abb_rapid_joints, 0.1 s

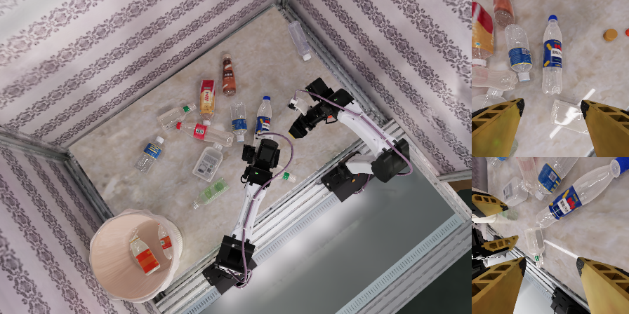R joints 0 79 64 -67 -35 -10, 253 -212 162, 13 57 -81, 25 -81 -52, 69. L joints -57 102 81 -36 -5 -8, 268 -63 140, 38 -39 -84, -71 -70 0, 78. Camera 148 148 1368, 12 -9 -99, -61 -80 0
T_ROB_R: MoveAbsJ [-0.3,78.7,64.0,-66.6,-34.7,-10.4], vmax, fine, tool0;
T_ROB_R: g_MoveTo 68.8;
T_ROB_L: MoveAbsJ [-56.7,102.1,80.9,-36.4,-5.2,-8.4], vmax, fine, tool0;
T_ROB_L: g_MoveTo 78.2;

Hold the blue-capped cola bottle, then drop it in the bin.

T_ROB_R: g_MoveTo 69.8;
T_ROB_L: MoveAbsJ [-55.9,108.2,84.0,-35.8,-4.3,-8.1], vmax, fine, tool0;
T_ROB_L: g_MoveTo 78.1;
